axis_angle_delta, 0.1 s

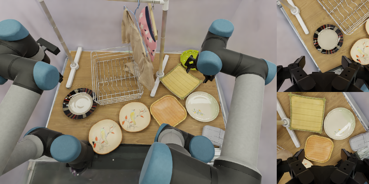R 331 -307 310, -2 0 -100, -65 -76 1, 85. L 300 376 358, 9 5 -100, -50 -86 -9, 85. Camera -118 -35 981, 47 2 -88, 1 -100 -1

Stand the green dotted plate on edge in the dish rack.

right position: 1.0 -0.4 -0.5; rotation: 0.12 -0.41 -0.90 1.4
left position: 0.0 0.0 0.0; rotation: 0.47 0.34 0.82 0.1
